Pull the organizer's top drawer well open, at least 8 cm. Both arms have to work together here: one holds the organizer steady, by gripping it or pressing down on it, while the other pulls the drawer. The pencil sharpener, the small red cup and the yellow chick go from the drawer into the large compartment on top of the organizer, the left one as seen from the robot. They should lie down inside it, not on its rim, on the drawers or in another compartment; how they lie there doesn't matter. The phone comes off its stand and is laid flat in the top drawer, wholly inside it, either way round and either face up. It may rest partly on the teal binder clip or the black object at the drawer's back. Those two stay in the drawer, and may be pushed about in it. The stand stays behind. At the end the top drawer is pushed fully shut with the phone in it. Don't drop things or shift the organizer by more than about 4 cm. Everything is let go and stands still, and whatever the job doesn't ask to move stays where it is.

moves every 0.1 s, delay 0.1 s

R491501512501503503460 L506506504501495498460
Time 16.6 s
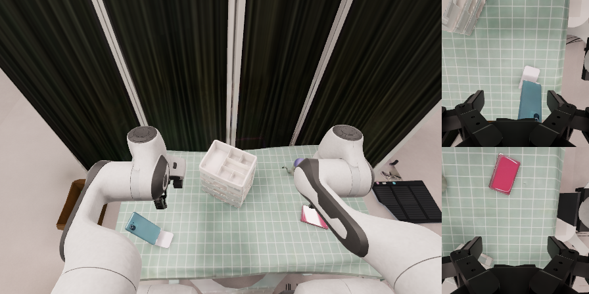C552 R574688349499600498504498400085e578602233 L447686347498600502502502400085e454602228

R483503525502507505460 L512511508502491497460
R474505535502510508460 L517517511503487495460
R476506532500508507460 L516518510502489496460
R473508535499509507466 L518522510501487495466
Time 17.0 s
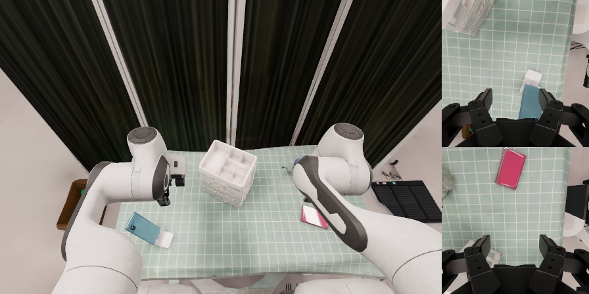C552 R571688354495600502499502400060e578601235 L450687349500600504510504401059e454602229

R470508538499510508474 L520523511501486495475
R466508543500511509483 L522525513502484494484
R472507535499509507492 L518521511501488496493
R472508536499509507500 L518522511502487495500
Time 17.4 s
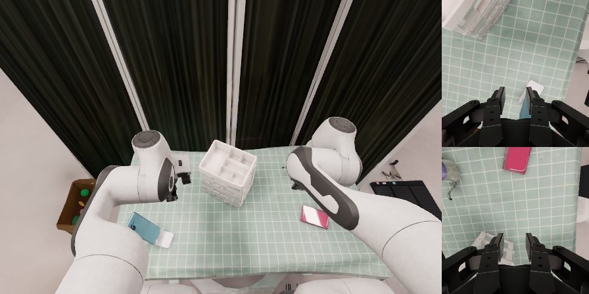C552 R564689364487599505490503401030e578598244 L454691352504600506523505403030e454601231

R470508538499510508500 L519522512502486495500
R467508543500511509500 L521524513502484494500
R472507535500509507500 L518521510501487495500
R472508537500509508500 L518522510501487495500
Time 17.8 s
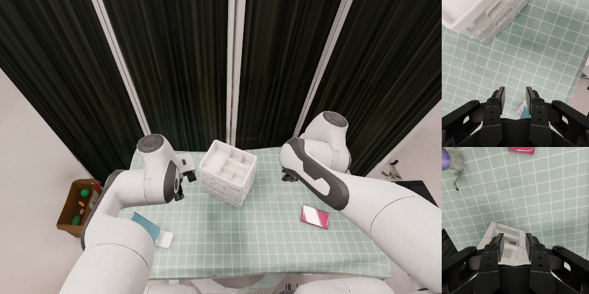C552 R557690373481598507481504402030e578595254 L458696356508599510535507407030e455599235

R470508538500510508500 L520523511502486495500
R467508543500512509500 L522525512503485494500
R472508535500509507500 L519522509502488496500
R471509537500509508500 L519522509501487495500
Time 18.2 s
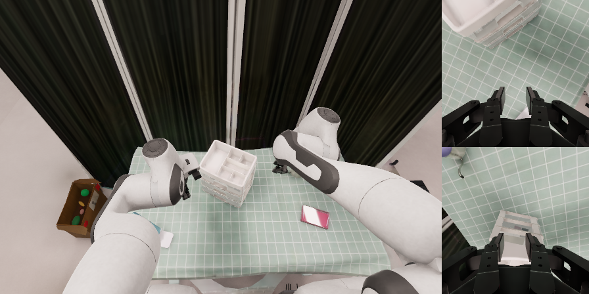C552 R550691383475596511472504404030e577594262 L463700359511598514547507412030e455598238

R470509539500510509500 L519522511502486495500
R468509543500512510500 L521524513502484494500
R473508536500509507500 L518522510501487495500
R472513536500509507500 L519524510501487495500
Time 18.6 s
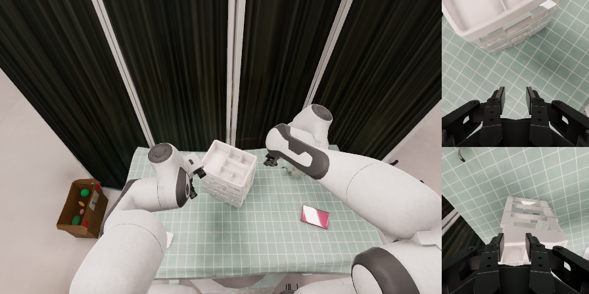C552 R543692392469594516464503407030e576594271 L467705362513597518558507419030e455597243

R470516537500509507500 L521525511502485495500
R468518538500509508500 L522526512502484494500
R475516530499507506500 L527530514503481493500
R483512521499505504500 L529534517503478492500
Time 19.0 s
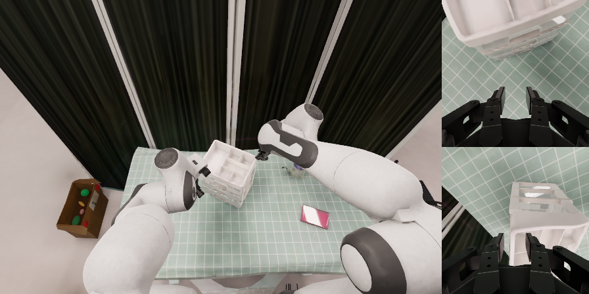C552 R535695401464591519457502410030e574595279 L472709366515596523569506428030e456596249

R489508513499503502500 L532537518503476491500
R492504508499502502500 L532538517502477492500
R493502505 L526533513501481493500
R493502504 L523529510501487496500
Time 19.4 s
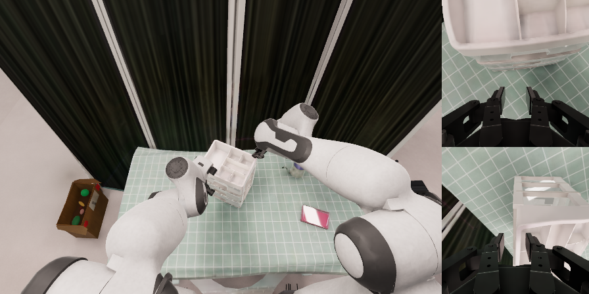C552 R533697404463591520455501411030e573596284 L481717371517594531583503445030e457594259

R494503503 L521524508500492497500
R496504502 L520520508500495498500
R498503502 L519517507500497498500
L516515506500497499500
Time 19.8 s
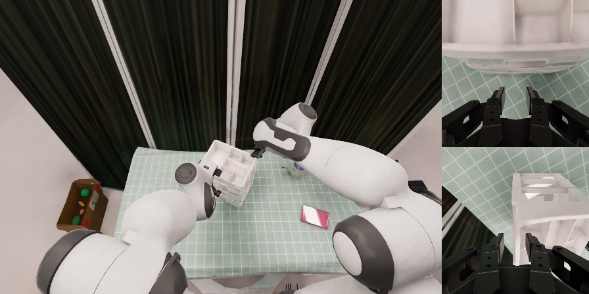C552 R532697405462591519454500411030e573596285 L485723373517593533587501451030e458595267

L514514505
L513513505
L512513505
L512513505
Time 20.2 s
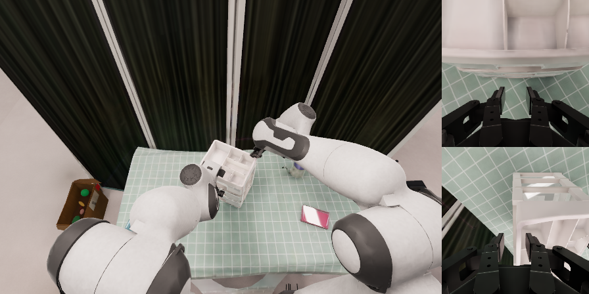C552 R532698405462591519454500411030e573596285 L489725373517593533588501452030e459595271

L510512505
L508510504
L506509504
L505507503
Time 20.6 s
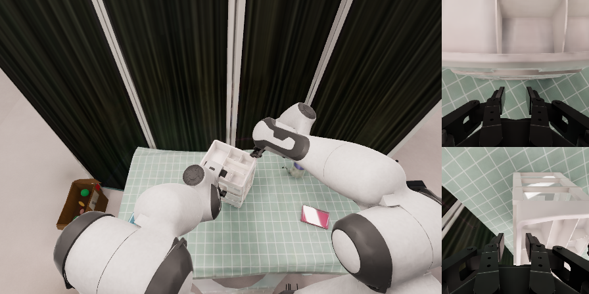C552 R532698405462591519454500411030e573596285 L490727374517593533588500453030e460595274

L504506503
L504506502
L504506502
L503506502
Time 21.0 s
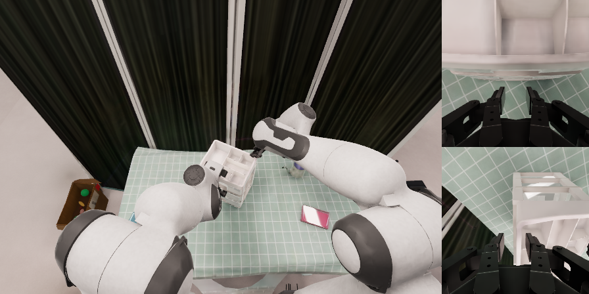C552 R532698405462591519454500411030e573596285 L491727374517593533588500453030e460595275

L502504502
L501502501
hold
hold
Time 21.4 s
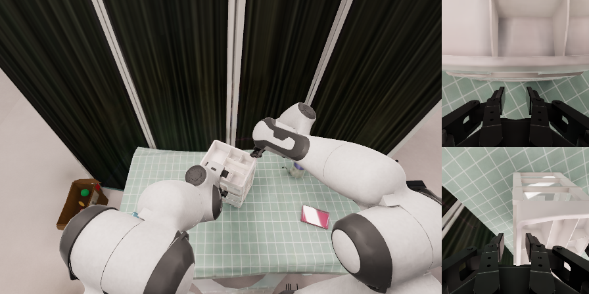C552 R532698405462591519454500411030e573596285 L492729375517593533588500453030e460596277

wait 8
R497510500 L503501507503500498500
R493519502 L507504514505500496500
R491521504 L510505517507500496500
R489522506 L512508518507501496500
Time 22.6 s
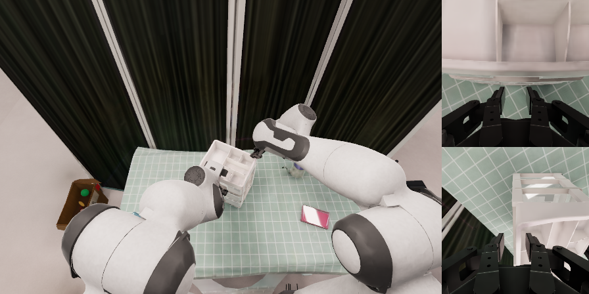C552 R532699405463591519453500412030e572596286 L492728377519591537589500455030e461596278

R489519507 L510509516505502498500
R490515507 L509509515503502499500
R492511507 L507508512
R493507507 L505507508
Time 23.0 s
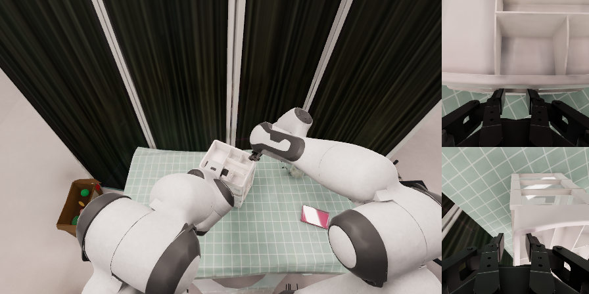C552 R530703405463591519452499412030e572597288 L494728380521589541589500454030e462597283

R494505506 L503506505
R494504506 L502505503
R494504506501498500470 L502505502500501500535
R494504506501498500470 L502504502500501500535
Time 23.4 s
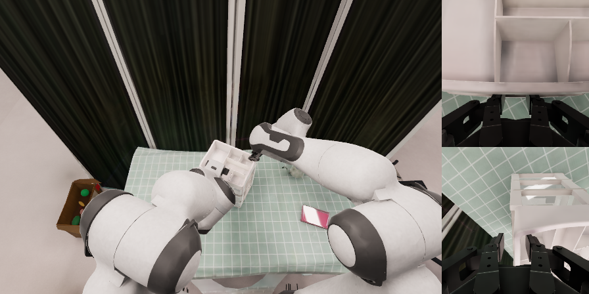C552 R530704405463591519452499412028e572597288 L494729381522588541589500454032e463598284

R494504506501499500473 L502504502500501500531
R496504505501499500482 L503503502500501500523
R495503502499499501491 L504502502500500500516
R495503500499499501495 L503501502500500500512
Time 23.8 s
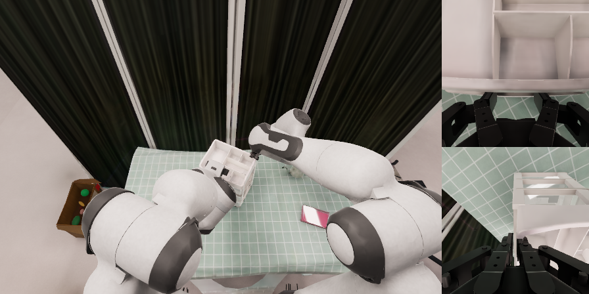C552 R530704406463591521453501412005e571597289 L494729381521588542589500454053e463598285

R495503500499499501495 L503501502500501500512
R495503499499499501495 L504501501500501500512
R496503499 L504501501500501500512
R496503499 L504501501500501500512
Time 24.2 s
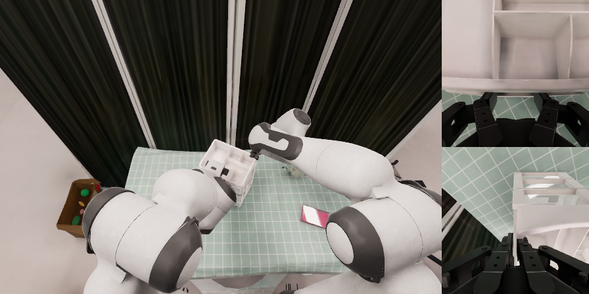C552 R530704407463590521453501412005e571597289 L494730381521588542589500454053e463598286

R496503499 L504501501500501500512
R496503498 L504501500500501500512
R496503498 L501501495499501500512
R496504498 L498501490499501500512
R496504498 L491501478498501501512
R496504498 L485501466497501501512
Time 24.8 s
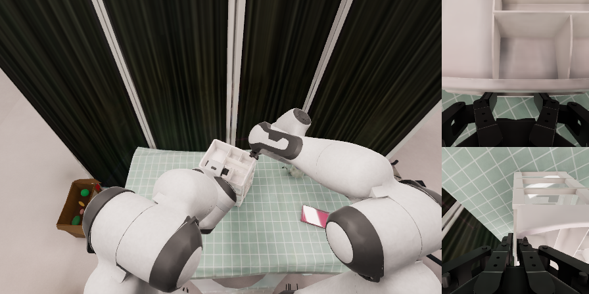C552 R530704407462590521453501412005e571597290 L494730382521588542589500454053e463598285

R496504498 L478501455496501502512
R496504497 L472501444495501502512
R497504497 L468500438494501503512
R497504497 L467500436494501503512
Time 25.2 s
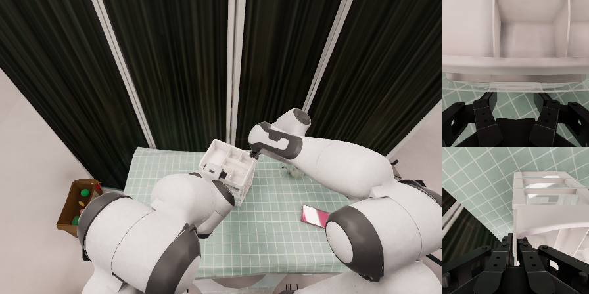C552 R530704407462590521453501412005e571597290 L491730376520589541589501455053e462597281

R497504497 L473500446494501502512
R497504497 L475500450495501501512
R497504497 L477500454495501501512
R497504497 L479500457495501501512
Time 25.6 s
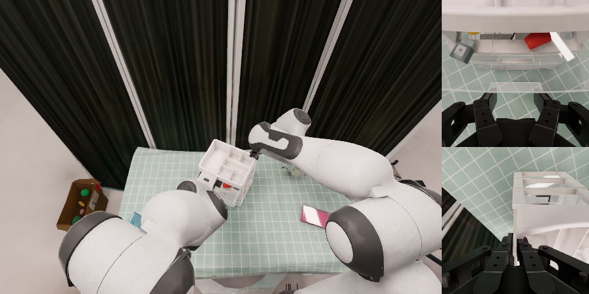C552 R530704407462590521453501412005e571597290 L486730366518591538589501454053e461595271

R497504497 L481500461495501501512
R497504497 L483500464495501501512
R497504497 L484500466496501501512
R497504497 L485500468496500501512
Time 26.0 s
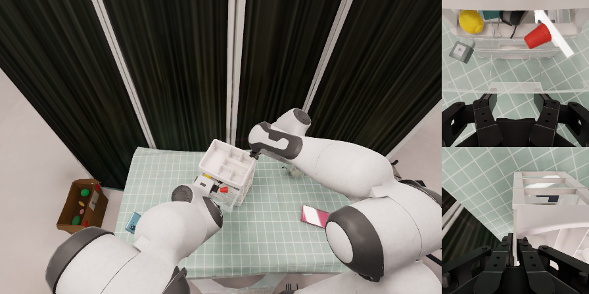C552 R530704407462590521453501412005e571597290 L483729360518592536589501454053e460595265

R497504497 L486500470496500501512
R497504497 L488500473496500501512
R497504497 L490500476496500501512
R497504497 L491500479497500500512
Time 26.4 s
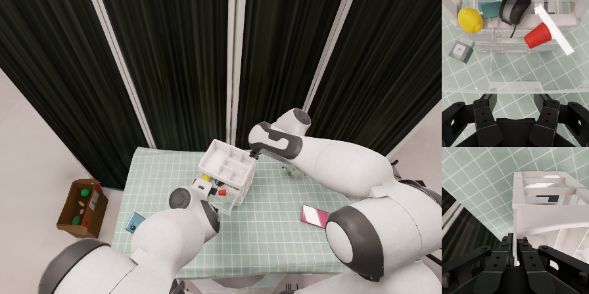C552 R530704407462590521453501412005e571597290 L481729357517592535589501454053e460595261

R497504497 L491500478496500501496
R497504497 L490499476495500502500e508505462
R497504497 L489499475494500502500e510506459
R497504497 L489499476495500502490
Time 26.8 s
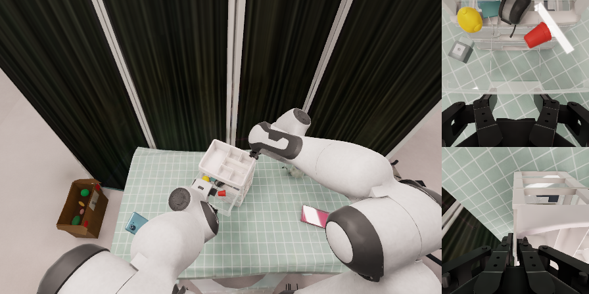C552 R529704407462590521454501411005e571597290 L481729356517593533588501453050e461595259

R499504497 L488500479496499501504
R499504497 L488501481497498501505
R500504497 L487501483497498501505
R500504497 L490500484497498501500
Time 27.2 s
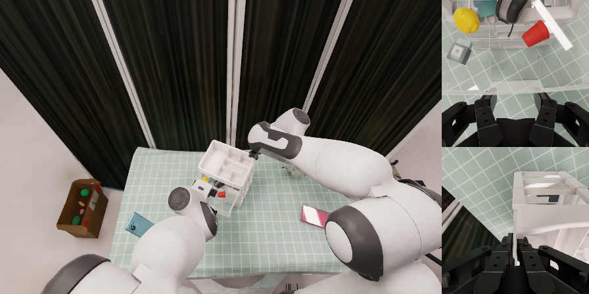C552 R529704407462590520455501411005e571597290 L481729354517593531588500452052e462595255

R500504498 L490500485498498501500
R500504498 L492499489
R501504498 L495498494
R501504498 L498496500
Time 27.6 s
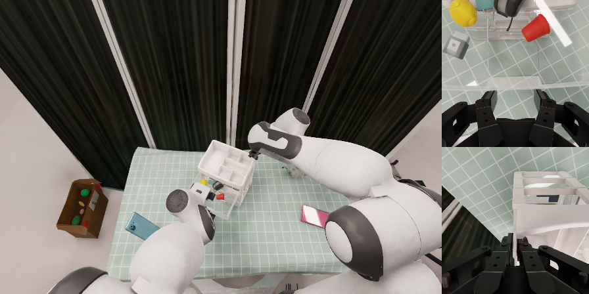C552 R529704407462590520455501411005e571597290 L479730349516595528588499453051e463596251

R501504498 L499495505
R501504498 L500496506
R501504498 L501498505
R501504498 L501500504
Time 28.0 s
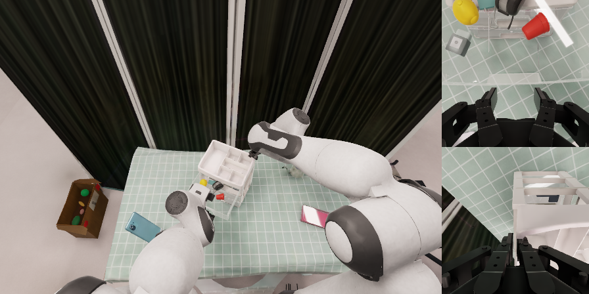C552 R529704407462590520455501411005e571597290 L478729349515594529588500453051e463596248

R501504498 L501500504
R501504498 L501500504
R501504498 L501500504
R501504498 L500501503
R501504498 L500501503
R501504498 L499502502
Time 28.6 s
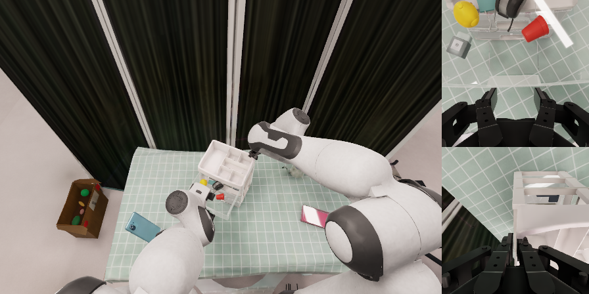C552 R529704407462590520455501411005e571597290 L479729350516594530588500453051e463596248

R501504498 L499502502
R501504498 L499502501
R501504498 L499502501
R501504498
R501504498
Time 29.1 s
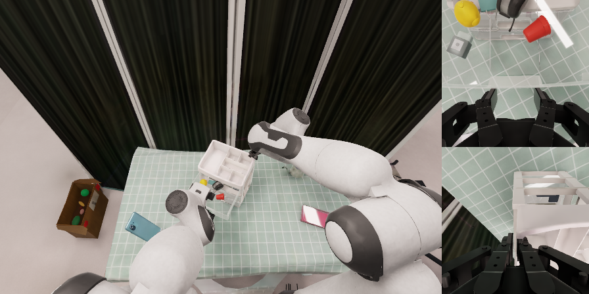C552 R529704407462590520455501411005e571597290 L478729350515594530589500454051e463596249

R501504498
R501504498
R501504498
R501504498
R501504498 L498499495499499501500
R501504498 L495499490497498501500
R501504498 L494496489497498501500
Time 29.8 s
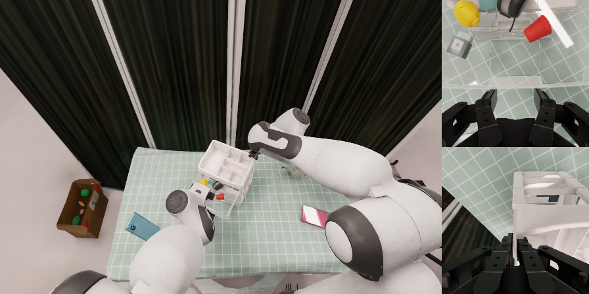C552 R529704407462590520455501411005e571597290 L478729350515594530589500454051e463596250

R501504498 L494493488497498501500
R501504498 L495479489
R501504498 L496468489
R501504498 L497451492495497504500
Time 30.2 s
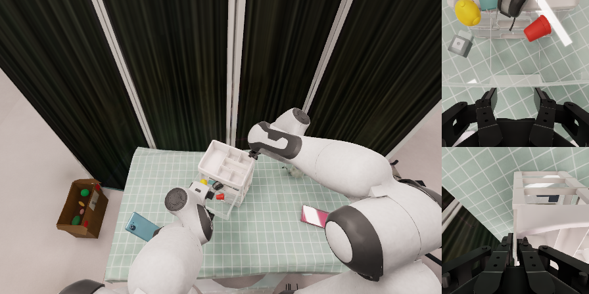C552 R529704407462590520455501411005e571597290 L478728350516595527589499454051e464597246

R501504498 L499439495491495507500e537537424
R501504498 L506446503491487507500e542531448
R501504498 L513458511493479507500
R501504498 L520480515494474506500
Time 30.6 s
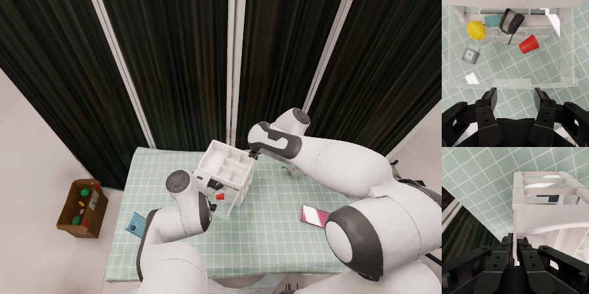C552 R529704407462590520455501411005e571597290 L481712351513597522591497458051e471603232

R501504498 L526496518493472505500
R501504498 L527505518492473503500
R501504498 L525508518492475502500
R501504498 L522509516492479501500
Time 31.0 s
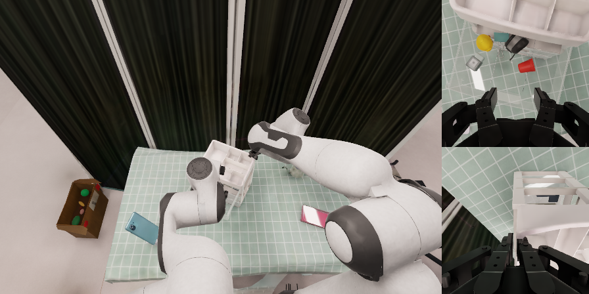C552 R529704407462590520455501411005e571597290 L488708358505597523598499481051e479604234

R501504498 L514508510493485501500
R501504498 L509511506494488502500
R501504498 L505513503495491502500
R501504498 L504515501495492502500
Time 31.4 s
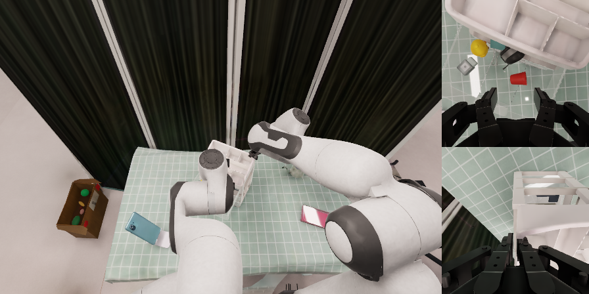C552 R529704407462590520455501411005e571597290 L493709363503598520600498495051e482603242

R501504498 L503515501496493503500
R501504498 L503514502497493503500
R501504498 L502513502498494503500
R501504498 L502513503498494503500
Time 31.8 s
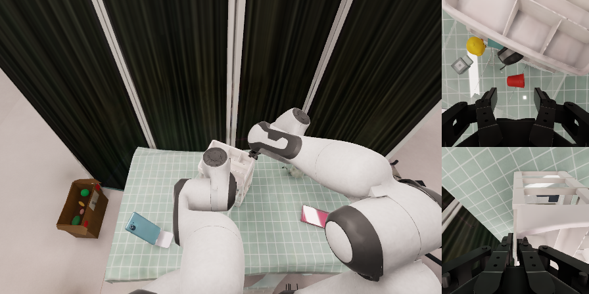C552 R529704407462590520455501411005e571597290 L495712364502598517600498499051e482602247

R501504498 L502513502498494503500
R501504498 L500510501498495502500
R501504498 L499508500498496502500
R501504498 L498506499499497502500
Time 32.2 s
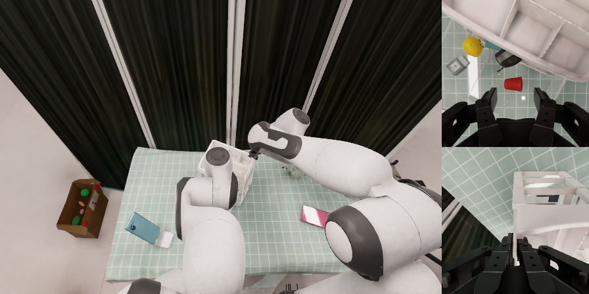C552 R529704407462590520455501411005e571597290 L496714366502599517600497502051e483601250

R501504498 L498506498499497503500
R501504498 L498506497499497503500
R501504498 L497506497499497503500
R501504498 L497505497499498503500
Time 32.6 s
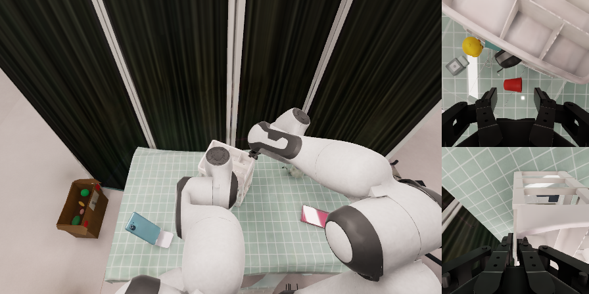C552 R529704407462590520455501411005e571597290 L496715366502599516600498503051e482601250

R501504498 L498503498
R501504498 L498502499
R501504498
R501504498
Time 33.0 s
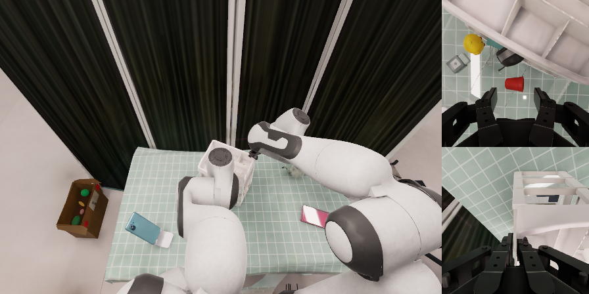C552 R529704407462590520455501411005e571597290 L496716365499599515600500505051e483601251

R501504498
R501504498
R501504498
R501504498 L500508501
R501504498 L499518502
R501504498 L499526504499501499500
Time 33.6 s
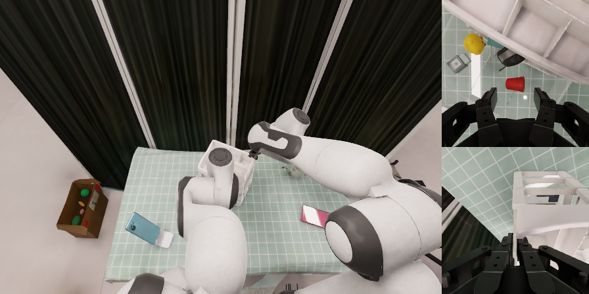C552 R529704407462590520455501411005e571597290 L495716365499599515600500505051e483601252

R501504498 L499533504
R501504498 L499530503
R501504498 L500526502
R501504498 L501519501
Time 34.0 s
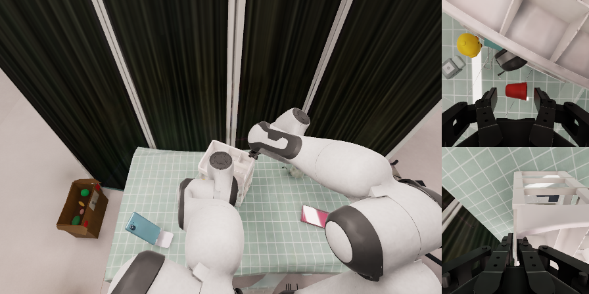C552 R529704407462590520455501411005e571597290 L495724367498599515600501504051e482600259

R501504498 L501514500
R501504498 L500510499
R501504498 L500507498
R501504498 L499505498
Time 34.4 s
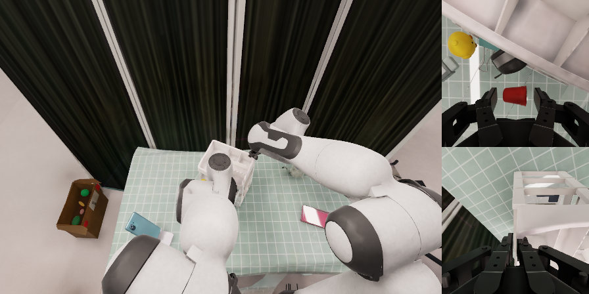C552 R529704407462590520455501411005e571597290 L495727367500599514600500504051e480599264

R501504498 L498504498
R501504498 L498504498501500500460
R501504498 L498504499501500500460
R501504498 L498504498500500500460
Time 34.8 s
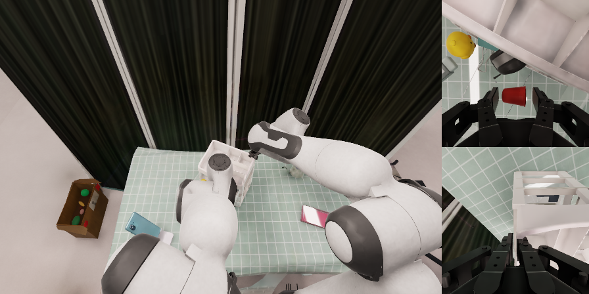C552 R529704407462590520455501411005e571597290 L496727367500599515600499504043e480599264

R501504498 L498503498500499500461
R501504498 L498502498499499500468
R501504498 L498502498499500500468
R501504498 L498502498499500500468
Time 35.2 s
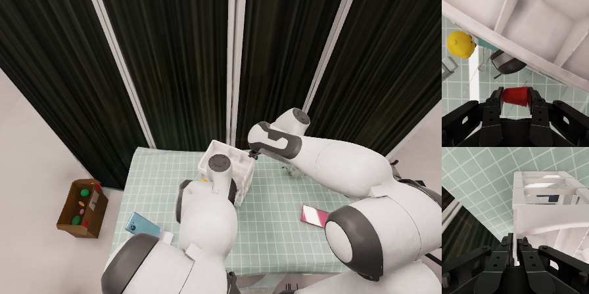C552 R529704407462590520455501411005e571597290 L496727368500599515600499504032e479599264

R501504498 L498502498
R501504498 L498502498
R501504498 L498502498
R501504498 L498502498
R501504498 L498491496
R501504498 L498480494
R501504498 L491461496
R501504498 L485442500
R501504498 L482427504
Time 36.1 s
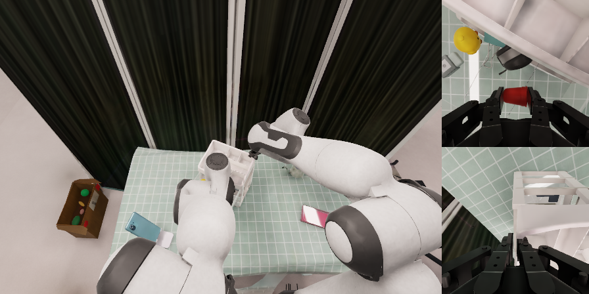C552 R529704407462590520455501411005e571597290 L493725366500599513600499506032e479599261

R501504498 L482418505503502500490
R501504498 L492434503503503499490
R501504498 L502453499503503499490
R501504498 L509471496502503498490
